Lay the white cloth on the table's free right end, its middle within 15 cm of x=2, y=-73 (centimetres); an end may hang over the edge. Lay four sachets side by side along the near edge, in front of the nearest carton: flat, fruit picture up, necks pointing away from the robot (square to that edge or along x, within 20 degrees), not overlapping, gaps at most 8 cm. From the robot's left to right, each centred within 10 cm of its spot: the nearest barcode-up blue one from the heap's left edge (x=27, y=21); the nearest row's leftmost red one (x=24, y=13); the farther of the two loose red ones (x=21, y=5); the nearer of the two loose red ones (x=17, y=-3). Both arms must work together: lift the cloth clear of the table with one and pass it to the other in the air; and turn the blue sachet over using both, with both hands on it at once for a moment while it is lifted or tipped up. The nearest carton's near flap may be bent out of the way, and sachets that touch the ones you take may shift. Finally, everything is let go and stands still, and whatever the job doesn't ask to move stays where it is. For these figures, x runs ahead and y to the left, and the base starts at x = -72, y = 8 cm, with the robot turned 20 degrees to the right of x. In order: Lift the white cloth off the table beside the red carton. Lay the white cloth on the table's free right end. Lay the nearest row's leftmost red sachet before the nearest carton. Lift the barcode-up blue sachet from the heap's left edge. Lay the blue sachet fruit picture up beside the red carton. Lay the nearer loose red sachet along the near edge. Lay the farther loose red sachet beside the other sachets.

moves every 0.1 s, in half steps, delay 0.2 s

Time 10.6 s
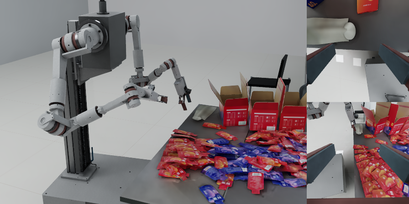C520 R507644646538546580590500457079e401652582 L556696754534592518462531413079e486665801 E500543

L554536534515504494500e537492534
L537524524510502498500e531492527
L522514515507502496500
L510506506
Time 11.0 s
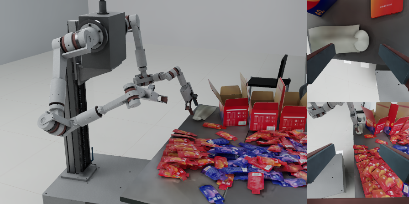C520 R507644646538546580590500457079e401652582 L566703760538589525461540417079e491664807 E500543

L502502501
hold
hold
L502508501
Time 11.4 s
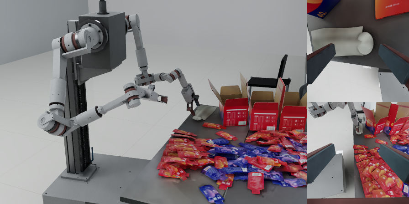C520 R507644646538546580590500457079e401652582 L568705761539588527461542418079e493663809 E500543

L504514501
L502518501
L500518500
L500518500
L500518500
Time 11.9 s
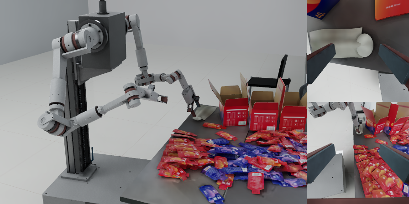C520 R507644646538546580590500457079e401652582 L569707761540588527461543418079e493664809 E500543

L500518502
L500518502
L498510500
L498508500e508498508
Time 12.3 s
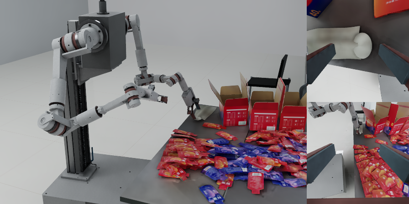C520 R507644646538546580590500457079e401652582 L569711761540588527461542418079e492664810 E500543

L500512500e509498510
L502512501
L500510500
L500510500
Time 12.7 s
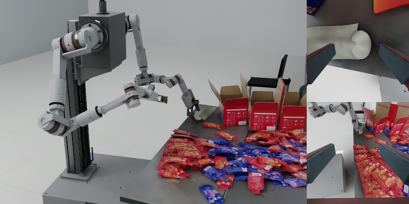C520 R507644646538546580590500457079e401652582 L568713761539588527461542418079e492664811 E500543

L500510500
L500508500
L500508502
L500508502
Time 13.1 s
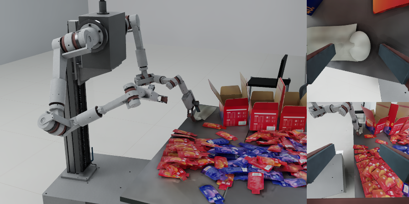C520 R507644646538546580590500457079e401652582 L569715761540588527461542418079e492664811 E500543

L500508500
L500508500
L500500500
L500500500
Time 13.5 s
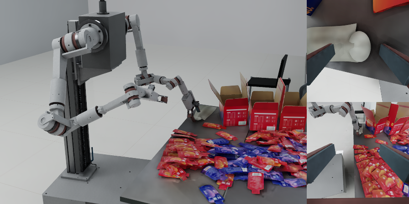C520 R507644646538546580590500457079e401652582 L569716761540587527461543419082e492664812 E500543

hold
hold
L499492502500500502474
L497482503500500502474
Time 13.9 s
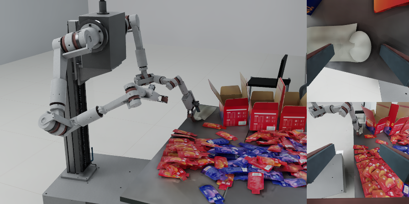C520 R507644646538546580590500457079e402652582 L569716761540588527461543418082e492664812 E500543

L498488500500500500460
L500498500500502500460
L500500500500502500460
L500500500500500500473
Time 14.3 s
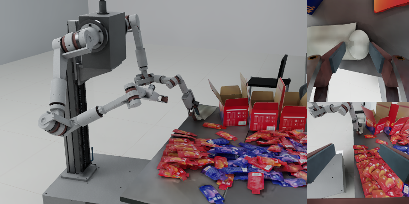C520 R507644646538546580590500457079e402652582 L569714761539588527460542419028e492664812 E500543

L500500500500500500490
L500500500500500500491
L500500500500500500491
L500500500500500500491
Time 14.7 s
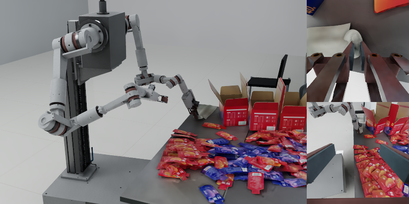C520 R507644646538546580590500457079e402652582 L569714762539588527460542419010e492664811 E500543

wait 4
L495486497499498502491
L492470494497496505491
L486436485492496508491
L479408480488494511491
L479394474486500511491
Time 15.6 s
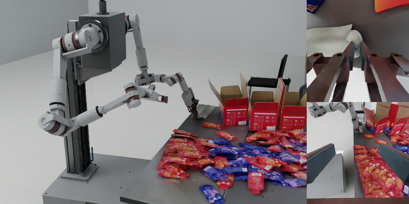C520 R507644646538546580590500457079e402652582 L566707761535590526460539417010e494663809 E500543

L481386472486508511491
L483382471486516511491
L485380471488522511491e559458470
L486378468488526511491e567448470
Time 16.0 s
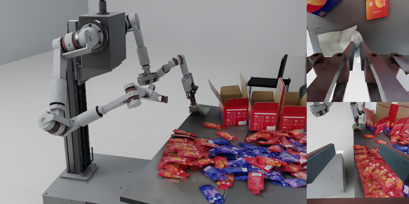C520 R507644646538546580590500457079e402652582 L561683756526595515452527416010e501657800 E500543

L489376470488530511491
L488384460488534509491
L487390452488538509491
R508496508 L483406436488544509491
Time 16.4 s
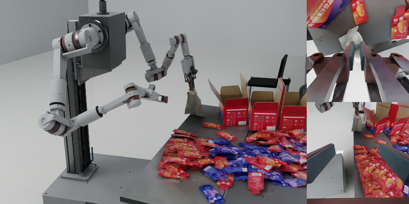C520 R507644646538546580590500457079e402652582 L557658748519598502432514428010e512646792 E500543

R516492517 L482420422487546507491e546436469
R535486533500498500500 L477436405489554507491e549436480
R550480548500496498500 L479450394490560502491
R558474554500494498500 L476458384490564502491
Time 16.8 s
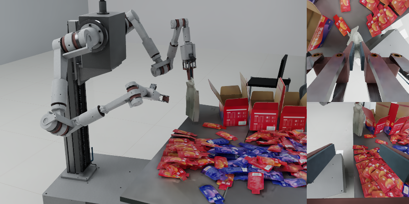C520 R511643649538547580590500457079e408653583 L553640731510599487409503458010e521633783 E500543

R561472557 L475464378490568502491e541428484
R562470559501496498500 L475468387492562502491e548422493
R560472560501494498500 L483472401494556501491
R557474556500494500500 L484476417494546501491
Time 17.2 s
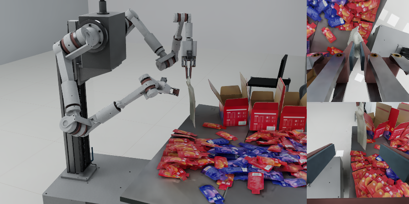C520 R524638661536547581591499459079e427654587 L547632705498597477400499507010e528619777 E500543

R556474554500494500500 L484480434494534501491e524438490
R540480540 L490486457496522501491e529446508
R523488525 L501492479500512498491
R511496512 L500498492500506500491
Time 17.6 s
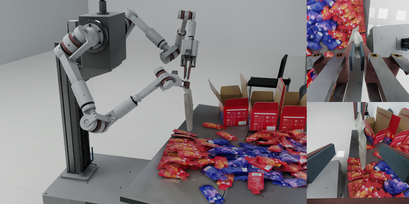C520 R535632672533546582593499463079e442653592 L543628690490596474406499535010e533607775 E500543

R503498503 Le507490504
Le505492505
hold
hold
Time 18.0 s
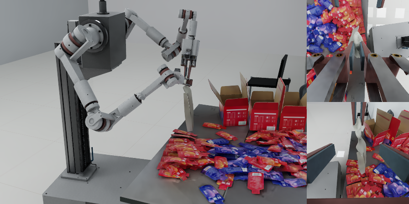C520 R536632673533547582593499463079e446652594 L543628689489596474407499537010e534604775 E500543

hold
hold
hold
hold
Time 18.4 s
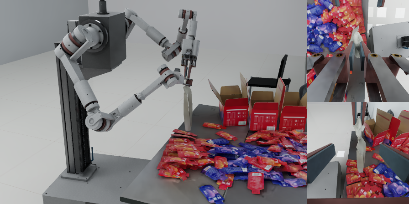C520 R536632673533547582593499463079e446652594 L543628689489596475407499537010e535604775 E500543

hold
R502506508
R506510515
R512518534
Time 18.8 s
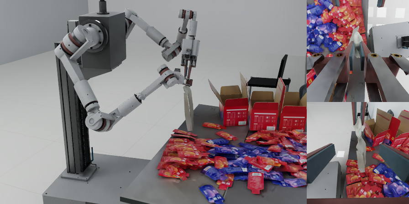C520 R536632674533547582593499463079e446653595 L543628689489596475407499537010e535604775 E500543

R518528549
R518530551500498500484
R517528547500498500484
R510518535500500500485
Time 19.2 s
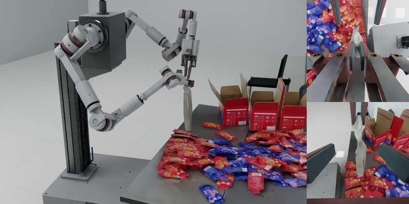C520 R540637682533547582593499463075e447654599 L543628689489596475407499537010e535604775 E500543

R505510521500500500495
R502504510500500500460
R500502502500500500460
R500502500500500500460
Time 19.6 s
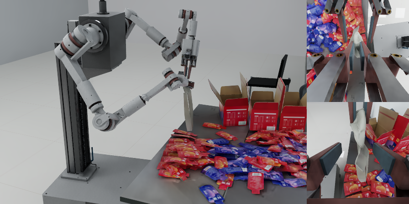C520 R542640687533547582593499463054e449655603 L543628689489596475407499537010e535604775 E500543

R500500500500500500473
R500500500500500500479
R500500500500500500480
R500500500500500502480
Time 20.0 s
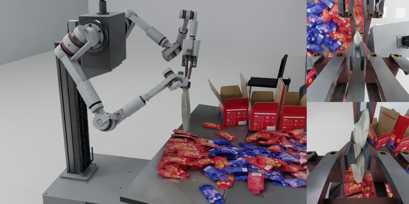C520 R542640688533547582593498464021e449656603 L544628690489596475407499537009e535604776 E500543

hold
hold
hold
hold
